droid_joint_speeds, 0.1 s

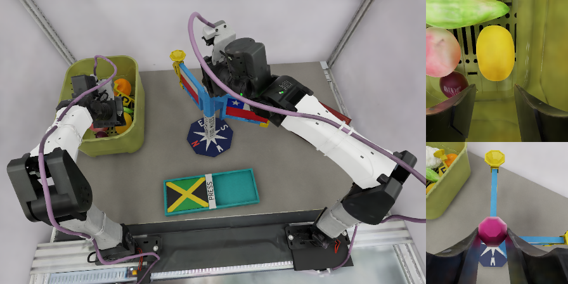R joints 43 98 103 -27 13 4, 398 12 349, 80 46 -37, 50 -87 0, 34. L joints 8 103 79 -34 4 6, 426 360 115, 53 1 -85, 2 -100 0, 54. Camera -33 32 816, 45 -3 -89, -7 -100 -1

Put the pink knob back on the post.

[0.03, -0.01, -0.09, 0.07, 0.03, 0.01, 1.00, 0.00, 0.00, 0.00, 0.00, 0.00, 0.00, 0.39]
